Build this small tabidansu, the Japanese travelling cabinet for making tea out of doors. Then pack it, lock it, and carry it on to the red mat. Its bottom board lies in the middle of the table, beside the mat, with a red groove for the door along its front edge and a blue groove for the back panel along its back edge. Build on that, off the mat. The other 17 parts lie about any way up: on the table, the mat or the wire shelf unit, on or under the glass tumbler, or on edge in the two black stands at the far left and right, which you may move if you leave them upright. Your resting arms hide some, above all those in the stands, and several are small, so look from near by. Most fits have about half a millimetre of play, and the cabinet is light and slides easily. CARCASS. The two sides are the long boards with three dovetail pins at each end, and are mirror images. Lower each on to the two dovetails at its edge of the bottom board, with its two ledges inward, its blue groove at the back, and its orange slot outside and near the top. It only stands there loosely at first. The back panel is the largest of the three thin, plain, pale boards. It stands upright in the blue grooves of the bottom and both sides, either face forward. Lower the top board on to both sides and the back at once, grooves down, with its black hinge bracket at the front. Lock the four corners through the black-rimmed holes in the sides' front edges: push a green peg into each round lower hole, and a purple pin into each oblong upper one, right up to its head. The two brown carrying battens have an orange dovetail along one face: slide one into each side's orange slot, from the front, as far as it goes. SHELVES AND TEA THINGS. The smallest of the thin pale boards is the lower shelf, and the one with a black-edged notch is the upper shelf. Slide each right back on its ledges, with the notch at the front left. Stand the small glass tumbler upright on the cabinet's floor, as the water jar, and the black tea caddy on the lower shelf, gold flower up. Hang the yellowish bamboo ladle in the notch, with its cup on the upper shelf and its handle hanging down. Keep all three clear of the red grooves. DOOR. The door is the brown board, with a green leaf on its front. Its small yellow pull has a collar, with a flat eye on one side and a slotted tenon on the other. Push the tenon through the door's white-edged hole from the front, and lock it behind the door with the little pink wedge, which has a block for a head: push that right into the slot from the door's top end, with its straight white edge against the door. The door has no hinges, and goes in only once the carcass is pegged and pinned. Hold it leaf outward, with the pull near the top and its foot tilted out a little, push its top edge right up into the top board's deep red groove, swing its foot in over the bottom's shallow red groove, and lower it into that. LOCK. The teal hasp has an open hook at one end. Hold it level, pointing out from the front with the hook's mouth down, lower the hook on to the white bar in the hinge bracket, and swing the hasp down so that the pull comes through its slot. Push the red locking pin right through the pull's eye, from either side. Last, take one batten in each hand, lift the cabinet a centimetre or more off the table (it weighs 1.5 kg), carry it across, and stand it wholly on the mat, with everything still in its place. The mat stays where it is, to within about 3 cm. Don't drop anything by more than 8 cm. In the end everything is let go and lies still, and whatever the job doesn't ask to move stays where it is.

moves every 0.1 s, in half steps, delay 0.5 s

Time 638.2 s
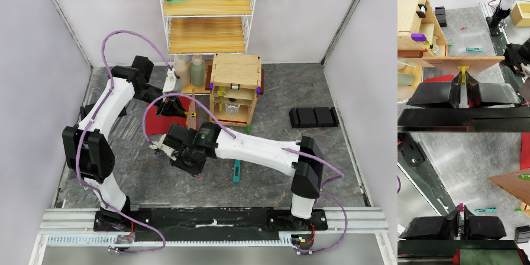C560 R488701331462592509534505594010 L486680373590541488487500401008

R464384524500486568491
R467382527500486568491
R478382534502486569491
R482380538505486569491
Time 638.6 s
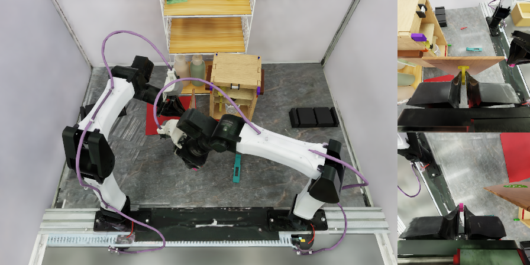C560 R485688334439579507530515594010 L486680373590541488487500401008

R494384546510486569491
R501386552515486567491
R516398560523486564491
R524404565527488560491
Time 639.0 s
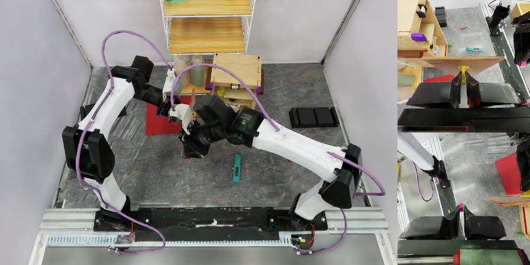C560 R483677339420560503523526594010 L486680373590541488487500401008

R534418566534490552491
R541426565539494549491
R530434544536494538491
R535444542540496533491
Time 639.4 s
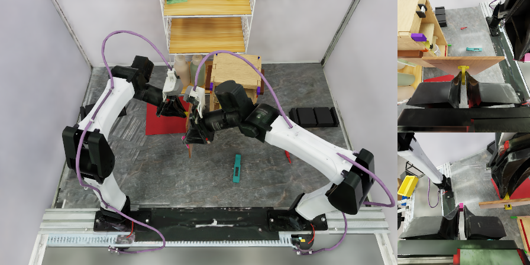C560 R485668348407537503515531594010 L486680373590541488487500401008

R536446546543500530491
R536454541539500525491
R531462547538504521491
R520462543539504519491
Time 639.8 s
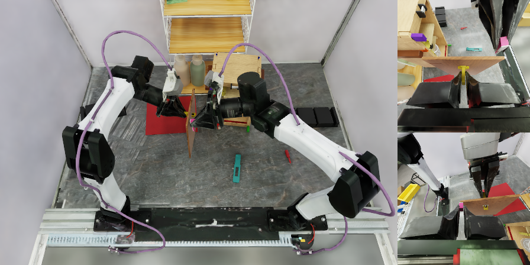C560 R492665360402519507512526596010 L486680373590541488487500401008

R513468533533502517491
R502480534529504513491
R487486532526504510491
R486490528522502509491
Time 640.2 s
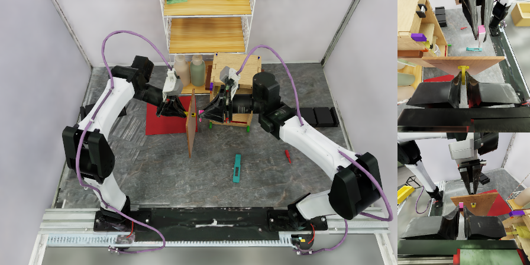C560 R498664366401509510512517598010 L486680373590541488487500401008

R481494524516502506491
R481490518514502505491
R478488515513502504491
R479490514513504504491
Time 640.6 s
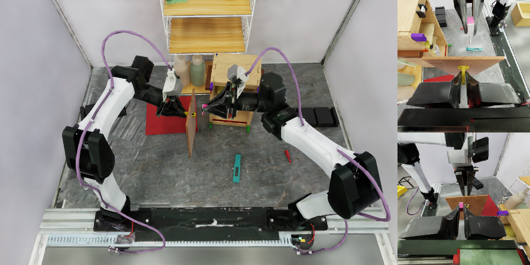C560 R499663370401502512512507599010 L485680373590541488487500401008

R480492517513504504491
R481492518513506504491
R484492518510506504491
R487492518510506504491
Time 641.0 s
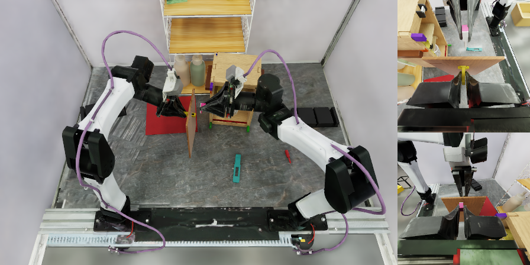C560 R497665371401500512512506599010 L485680373590541488487500401008

R491490516510504504491
R494490516510504504491
R494490513509504502491
R494490513509504502491
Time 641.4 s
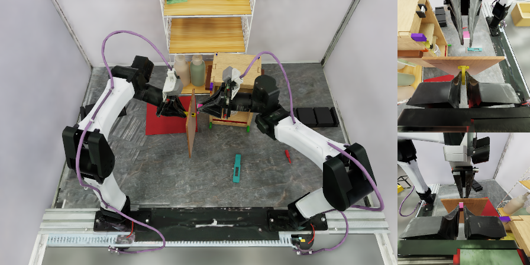C560 R495666371401500511511505599010 L485680373590541488487500401008

R494488513509504502491
R495488512509504502491
R496488510507504501491
R497486506507502501491
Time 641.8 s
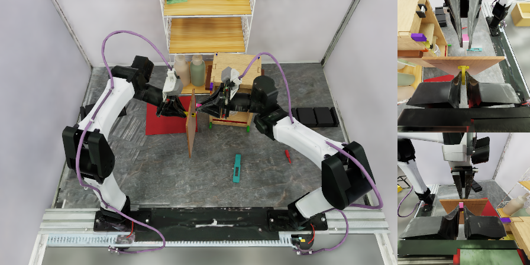C560 R494666372401499512512504599010 L485680373590541488487500401008

R499486504507502501491
R497486503
R499486501
R499488501
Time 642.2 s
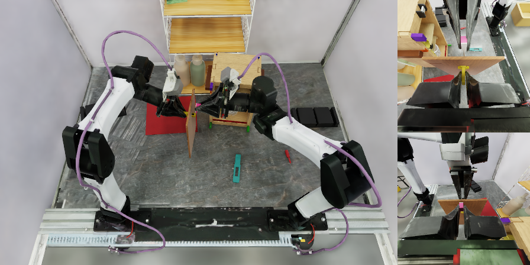C560 R494666373401499513513503599010 L485680373590541488487500401008

R500494500
hold
hold
hold
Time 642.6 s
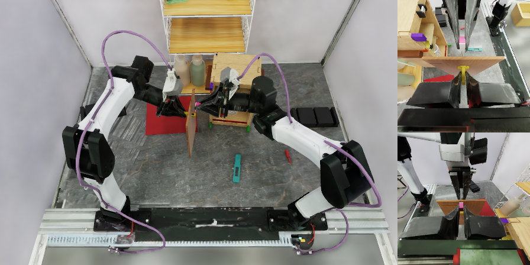C560 R494665373401499514514501599010 L485680373590541488487500401008

R499502499
R497504497503500500491
R494508497506500500491
R493510496508500500491
R493514496510500498491
R491520498510502498491
R494524497508502497491
R496528499506502497491
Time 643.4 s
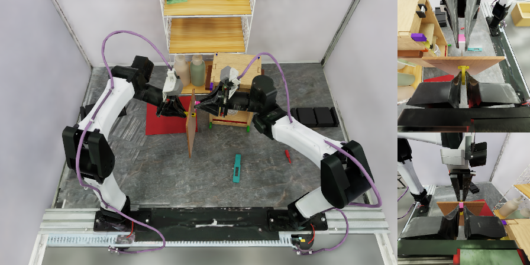C560 R493665373401498514514499599010 L485680373590541488487500401008

R499532499
R500536500
R500540497
R500540497496500496491
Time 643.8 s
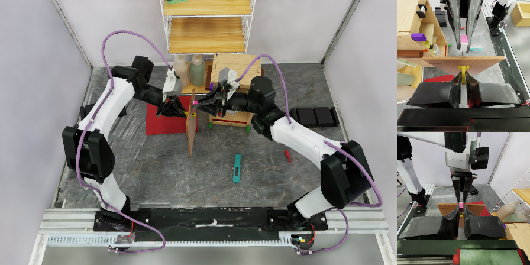C560 R492663373401496513514492599010 L485680373590541488487500401008

R500540497496500496491
R500538497496500496491
R500536497496500496491
R500536497496502496491
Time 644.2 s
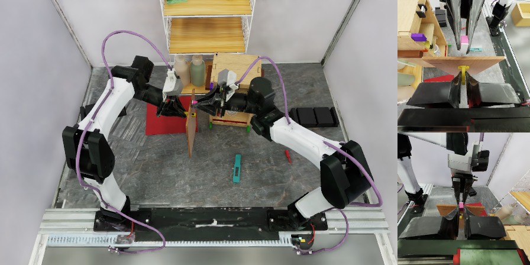C560 R491663373401496514514489598010 L485680373590541488487500401008

R500534497494502495491
R501534499494500495491
R503534497494500495491
R503530497493500496491
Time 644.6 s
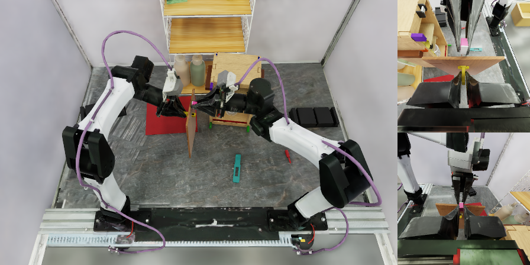C560 R491664373401495513514488598010 L485680373590541488487500401008

R501522499
R501508501
hold
hold
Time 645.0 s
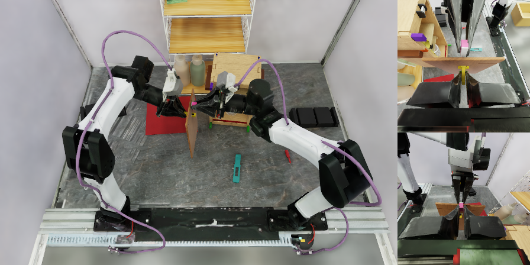C560 R491666373401496514514488598010 L485680373590541488487500401008

hold
hold
hold
hold
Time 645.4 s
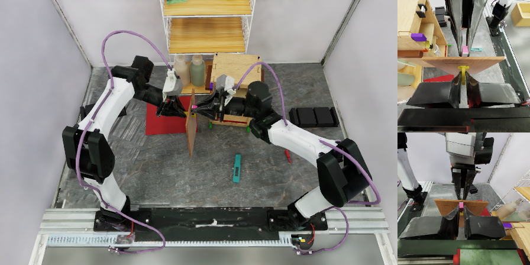C560 R491669373401498514514491599010 L485680373590541488487500401008

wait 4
R500500497
hold
R499502499
hold
R500504500
R500506500
R500506500
R500508500
R500508500
R500510500
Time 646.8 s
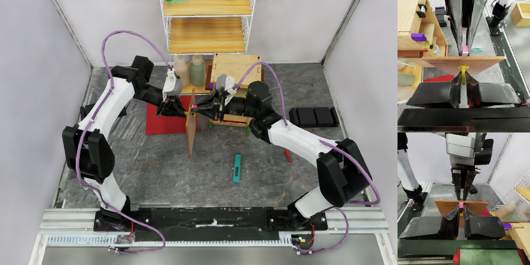C560 R491668373401497514514490599010 L485680373590541488487500401008

R500508500
R500506500
R500504500
hold
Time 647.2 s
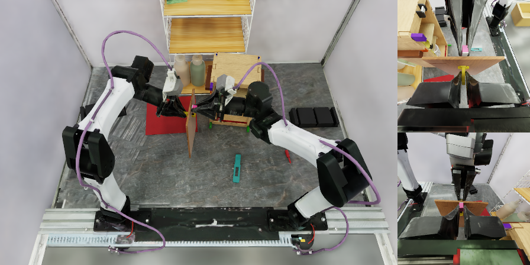C560 R491669372401497514514490599010 L485680373590541488487500401008

R500504500
R500504500
hold
hold
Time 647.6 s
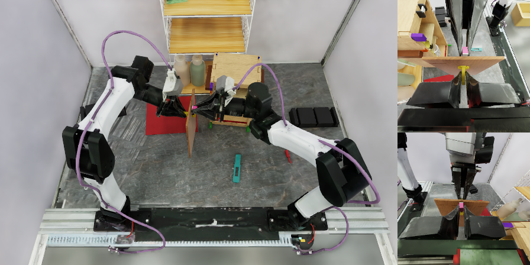C560 R491669372401498514514491599010 L485680373590541488487500401008

R499502499
hold
R499504499
hold
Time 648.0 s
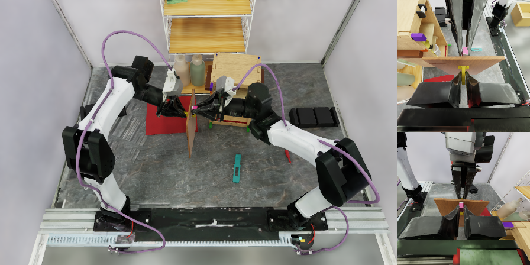C560 R491670372401498514514491599010 L485680373590541488487500401008

R501504499
R501504499
R500504497
R500504497
R500506497
R500506497
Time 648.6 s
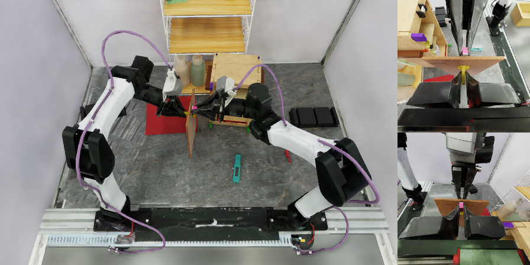C560 R491670372401497514514490599010 L485680373590541488487500401008

R500506497
R500504500
hold
R500502500
hold
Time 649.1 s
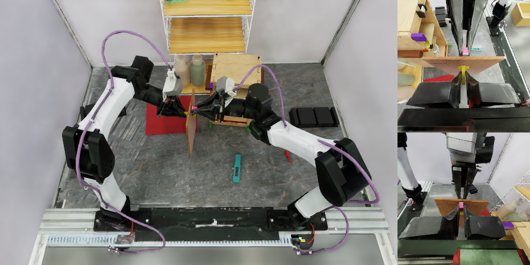C560 R491670372401497514514490599010 L485680373590541488487500401008

R500502500
R499504501
R499504501
R499506501
R499504501
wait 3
R500502500
R499502501496500499491
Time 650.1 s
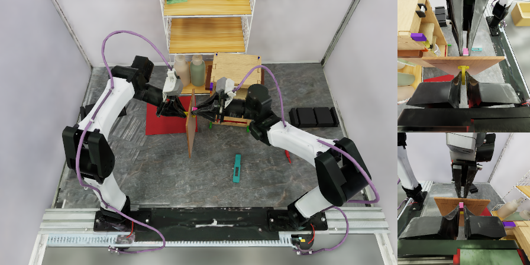C560 R491671372401498514514491599010 L485680373590541488487500401008

R499502501493500499491
R499504504491500498491
R499504504489500498491
R499502504487500496491
R497502506484500497491
R497504506483500495491
R497504506483500495491
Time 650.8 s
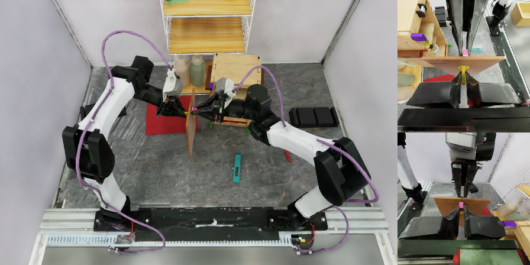C560 R491672372401498514514491599010 L485680373590541488487499401008

R497500506486500495491
R499500504490500496491
R497502503490500496491
R497502503493500496491
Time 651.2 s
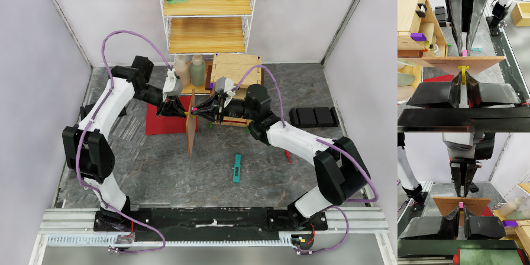C560 R491673373401499514514495599010 L485680373590541488487499401008

R497504503493500496491
R497504503494498495491
R497504503496498496491
R499504501496498496491
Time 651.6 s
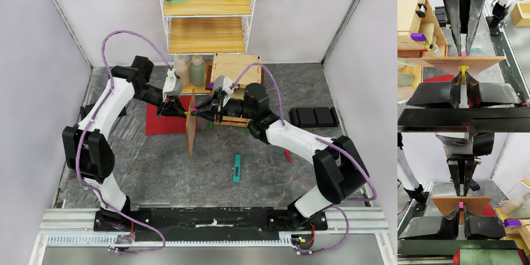C560 R490673373401501515515498599010 L485680373590541488487499401008

R499502501
R499500501
R499502501
R499502501
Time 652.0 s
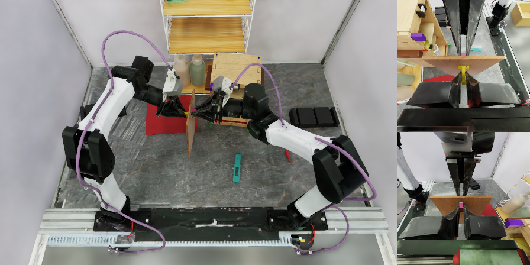C560 R490675373401502515515500599010 L485680373590541488487499401008

R500504500
hold
R500504500
R500504500
R500504500
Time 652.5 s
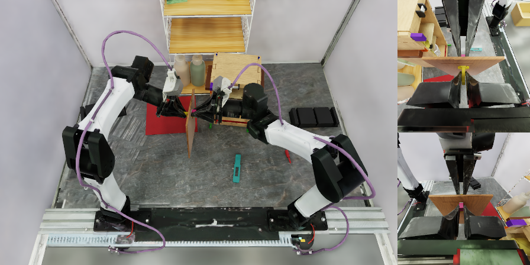C560 R490676373401502515515500599010 L485680373590541488487499401008

R500504500
R500504500
R500504500
R500504500
R500504503
R499504501
R499504501
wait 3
R500504500
R500506500
R500508500
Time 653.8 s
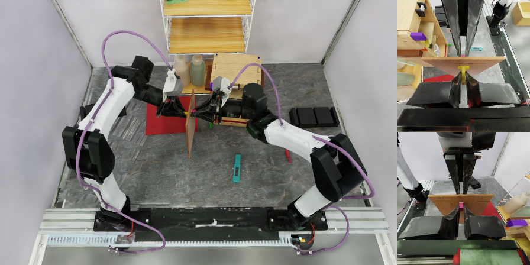C560 R490676373401503514514500599010 L485680373590542488487499401008

R500508500
R500510500
R500510500
R501510501
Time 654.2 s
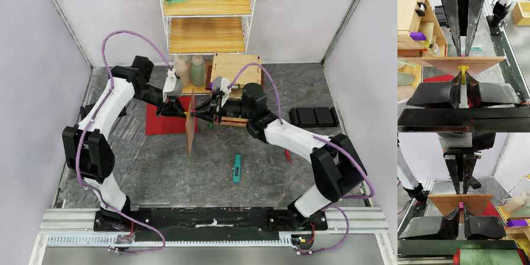C560 R490676373401503514514500599010 L485681373590542488487499401008

R500508500
R500510500
R501508499
R501508499
R501508499
R501508499
R501508499
R501508499
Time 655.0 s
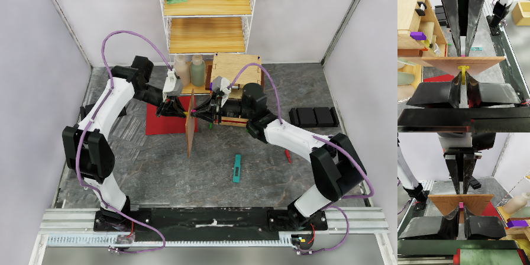C560 R490676374401503514514500599010 L485681373590542488488499401008

R500508497
R501508499
R501508499
R501506499
R500504497
R499502499499500499491
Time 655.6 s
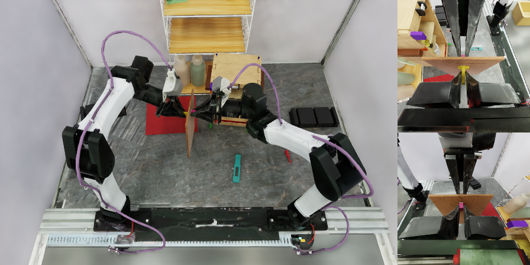C560 R490676374401502514514500599010 L485681373590542489488499401008

R500500500
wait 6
R500498500500500500523
R500498500500500500523
R500498500501500501521
R499486499504498504500 L497502503
R497468500512498508500 L494508503502498507492
R496460502515498511500 L493508502502498507492
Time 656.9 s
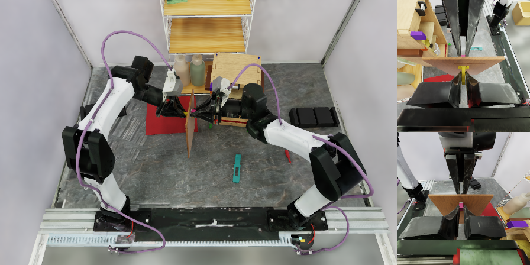C560 R490676373401502514514499599011 L485681373590542488488499401008

R496460502513498509500 L493508502502498507492
R501460499513498509500 L493508502502498507492
R507460498513498509500 L494508500502498507492
R521460498513500509500 L494508500502498507492
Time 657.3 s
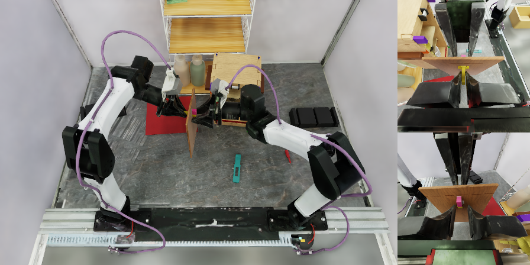C560 R490681374401508515515505599032 L486679373591539488487500401008

R532462494512500508500 L493508502500498506492
R542466492510500507500 L493508502499498507492
R545476495507502504500 L494508500
R538484494 L497506497
R532490494 L499504499
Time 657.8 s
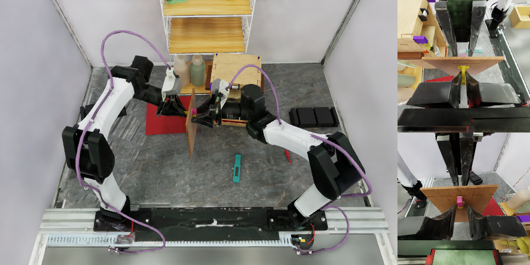C560 R490680373401506514514504599032 L486679373591539488487500401008

R527494494
R525496496
R525498496
R525498496
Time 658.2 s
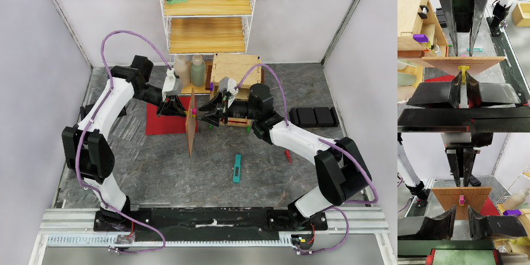C560 R496676373401503514514500599032 L485680373590541489488501401008

R522498496
R517498496
R511500499
R508504500
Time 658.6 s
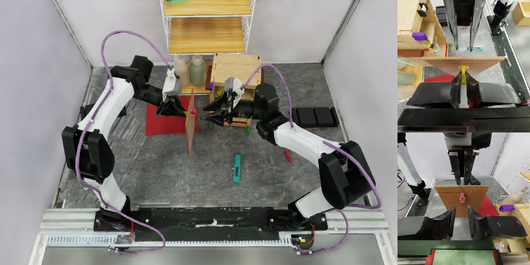C560 R499675372401502513513500599032 L485680373590542489488500401008

R510504501
R510504501
R507504501
R504502501
